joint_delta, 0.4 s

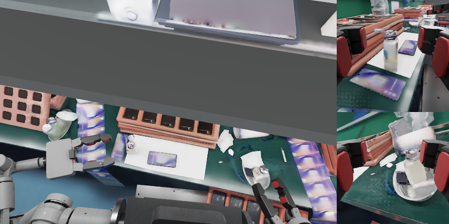R joints 32 -23 -125 -87 51 -82 8, 209 -425 135, 93 36 -11, 31 -90 -32, 106. L joints -60 -46 56 -87 -132 97 98, 306 353 146, 32 -94 -13, -95 -31 -6, 106. Camera 79 54 1171, 41 2 -91, 9 -100 2

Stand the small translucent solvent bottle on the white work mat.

R484541513517506486474500 L495499508510503503507499
